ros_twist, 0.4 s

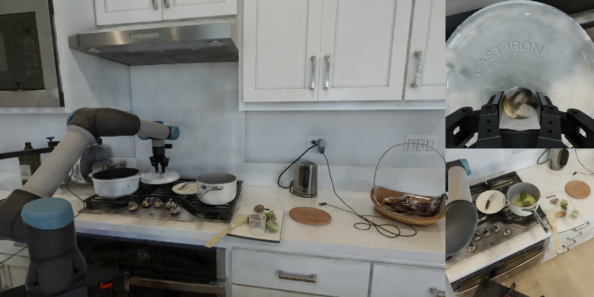R 537 619 123, 1 0 -100, 54 -84 1, 36. Camera 52 -829 512, 54 82 -17, 84 -55 -1

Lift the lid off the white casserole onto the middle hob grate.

twist: {linear: {x: 0.000, y: -0.001, z: 0.001}, angular: {x: 0.00, y: 0.00, z: 0.00}}
gripper: {position: 0.000}
